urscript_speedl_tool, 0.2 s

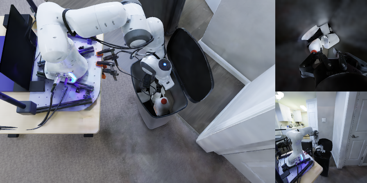R 133 1509 497, -2 100 -4, 16 4 99, 51. Camera 1206, 0 96 30, 100 0 0

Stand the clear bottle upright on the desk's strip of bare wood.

speedl(in_tool([0.002, -0.001, 0.002, 0.00, 0.00, 0.00]), a=5)
rq_move(106)
